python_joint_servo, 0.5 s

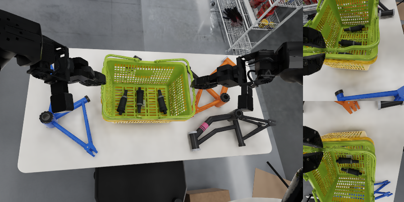R joints -69 -54 81 -92 35 -41 37, 448 -113 247, 13 51 -85, 3 85 52, 11. L joints -72 63 -80 -80 -49 -59 -17, 454 246 245, 15 -51 -85, 0 86 -52, 11. Camera 150 212 894, 33 -21 -92, -7 -98 20
right.servo_j([-1.200, -0.935, 1.406, -1.603, 0.618, -0.722, 0.639])
right.gripper.move(0.011)
left.servo_j([-1.254, 1.098, -1.402, -1.401, -0.861, -1.037, -0.297])
left.gripper.move(0.011)

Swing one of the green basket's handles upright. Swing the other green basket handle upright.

right.servo_j([-1.266, -0.919, 1.356, -1.693, 0.455, -0.673, 0.745])
right.gripper.move(0.004)
left.servo_j([-1.325, 1.126, -1.375, -1.511, -0.610, -1.024, -0.473])
left.gripper.move(0.005)
